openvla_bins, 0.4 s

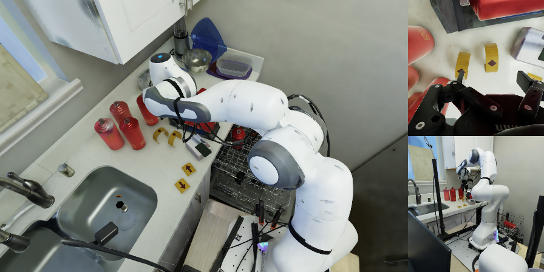R -154 -58 930, -4 57 82, 84 47 -28, 88. Camera 878, 0 -56 -83

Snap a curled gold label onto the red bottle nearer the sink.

128 127 128 128 127 128 255
